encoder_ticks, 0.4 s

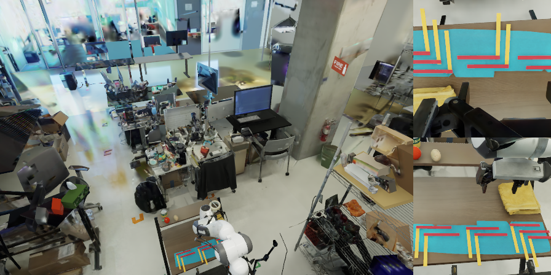R joints 23 -1 -20 -135 -2 135 4, 498 22 306, -1 -1 -100, -1 100 -1, 89. Camera -528 370 2040, 77 -27 -57, -33 -95 0
2308,2036,1819,510,2029,3582,2090,89

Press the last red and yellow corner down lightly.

done
